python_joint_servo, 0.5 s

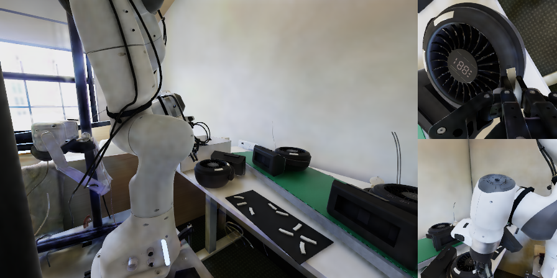R joints 26 -19 35 -157 -24 139 19, 259 290 123, 37 -22 -90, -79 44 -43, 11. Camera -75 -438 381, 48 85 -20, 87 -49 1
arm.servo_j([0.451, -0.327, 0.613, -2.743, -0.423, 2.434, 0.327])
arm.gripper.move(0.011)

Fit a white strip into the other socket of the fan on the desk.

arm.servo_j([0.451, -0.329, 0.613, -2.753, -0.443, 2.445, 0.357])
arm.gripper.move(0.000)
